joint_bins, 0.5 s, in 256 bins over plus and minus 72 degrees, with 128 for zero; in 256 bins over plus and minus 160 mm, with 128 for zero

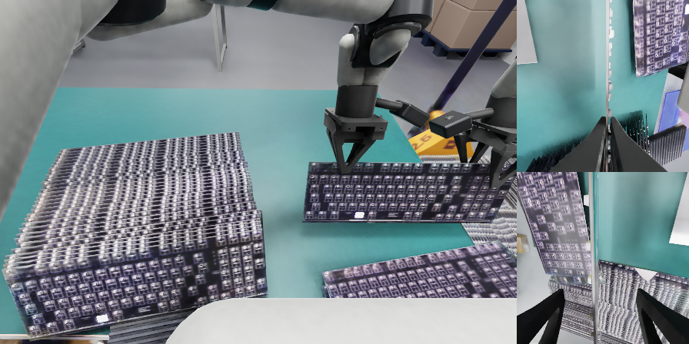R joints -105 62 -105 -87 21 7 -86, 377 -339 157, -34 -1 -94, 94 2 -34, 59. L joints -99 7 -79 -87 45 67 -74, 375 -92 174, -35 -1 -94, -94 -1 35, 4. Torso joints 520. Base. Camera 65 60 481, 70 -1 -72, 0 -100 1

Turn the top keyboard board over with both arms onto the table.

128 128 128 128 129 128 128 162 128 128 128 128 128 128 128 0 128 128 128 128
